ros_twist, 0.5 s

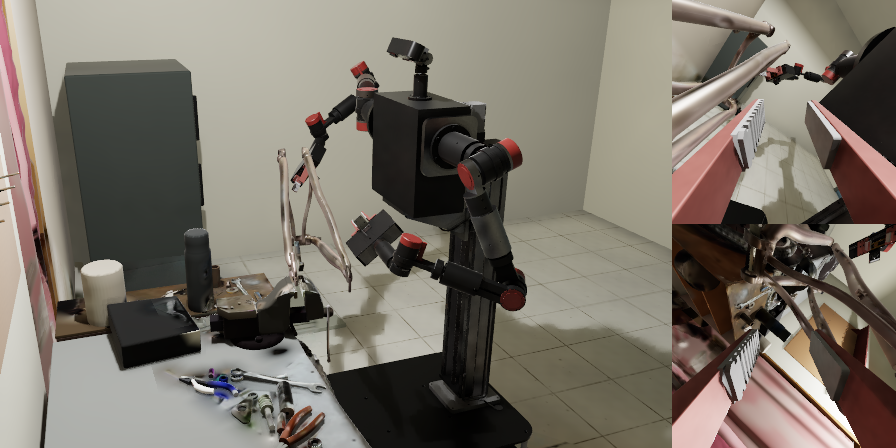R 244 -379 250, 55 76 -34, -33 57 75, 40. L 186 26 251, -3 -99 11, -76 10 65, 32. Camera 864 1674 889, -32 -88 -34, -94 34 0

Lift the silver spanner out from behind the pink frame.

right_twist: {linear: {x: 0.207, y: 0.106, z: -0.120}, angular: {x: -0.49, y: -0.66, z: 0.61}}
right_gripper: {position: 0.035}
left_twist: {linear: {x: 0.258, y: -0.026, z: 0.022}, angular: {x: 0.50, y: -0.83, z: 0.25}}
left_gripper: {position: 0.037}
